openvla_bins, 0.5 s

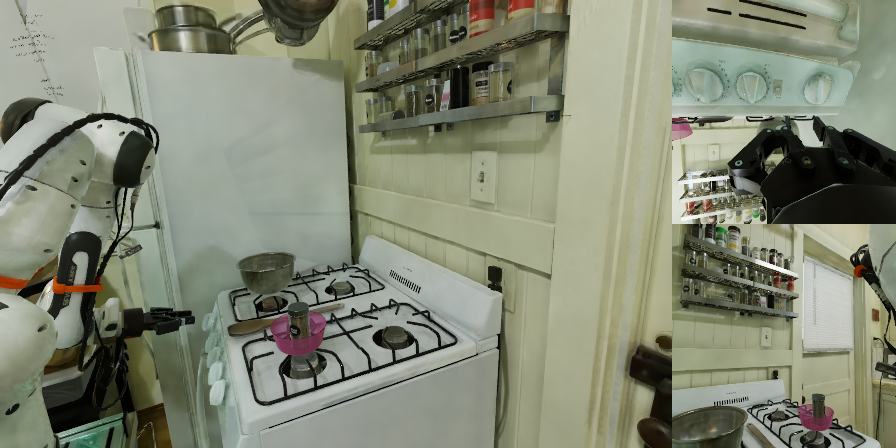R -412 261 972, 81 5 58, -57 -14 81, 39. Camera 468, -6 -97 -22

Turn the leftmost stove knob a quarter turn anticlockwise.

117 135 148 137 133 114 112
